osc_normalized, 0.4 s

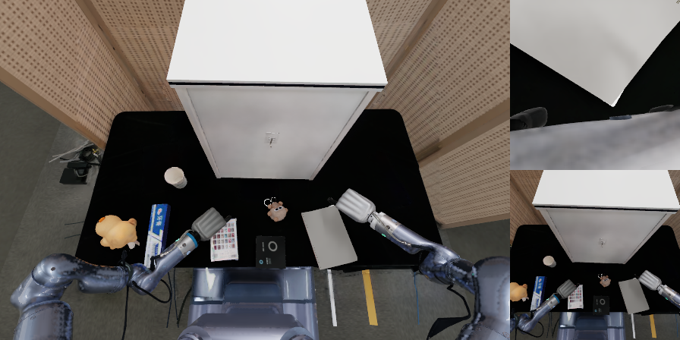R 369 -357 81, -1 -2 -100, 68 74 -2, 92, tips -12 80 134, -17 156 142, -21 85 84, -35 80 71, -51 87 61. L 311 123 16, -1 0 -100, 74 -67 -1, 90, tips -17 83 133, -12 158 137, 6 84 83, 22 84 71, 39 90 64. Camera 193 -25 891, 38 0 -93, -1 -100 0

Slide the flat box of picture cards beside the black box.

[0.000, 0.000, 0.000, 0.000, 0.000, 0.000, -0.98, 0.000, 0.000, 0.000, 0.000, 0.000, 0.000, 0.000, 0.000, 0.000, 0.000, 0.000, 0.000, 0.000, 0.000, 0.000, -0.016, -0.058, 0.000, 0.000, -0.004, -0.027, -1.00, 0.000, 0.000, 0.000, 0.000, 0.000, 0.000, 0.000, 0.000, 0.000, 0.000, 0.000, 0.000, 0.000, 0.000, 0.000]
